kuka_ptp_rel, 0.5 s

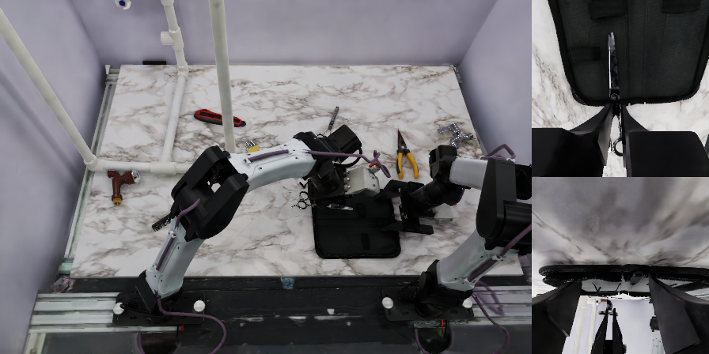R joints -11 94 41 -39 -22 77, 230 -248 15, 2 39 -92, -100 -2 -3, 84. L joints -55 122 95 -44 15 34, 243 -85 60, -3 -41 -91, -100 4 2, 11. Camera -193 82 942, 50 -2 -86, -2 -100 1

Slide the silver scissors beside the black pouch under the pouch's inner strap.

R: PTP_REL {A1 -0.28, A2 -0.03, A3 0.08, A4 -0.13, A5 -0.37, A6 -0.32}
L: PTP_REL {A1 -0.63, A2 2.13, A3 1.40, A4 -0.10, A5 -0.73, A6 -0.79}
L: GRIP(5.2)
